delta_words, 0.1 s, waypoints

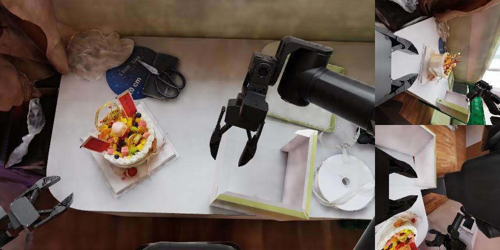R 97 755 153, -25 64 -73, -96 -5 28, 55. L -353 927 105, 68 34 64, 69 0 -73, 61. Camera 992, 0 95 30, 100 0 0

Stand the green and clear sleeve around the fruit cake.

R down 7 tipaway 0 close 6 L right 0 tipaway 0 close 1
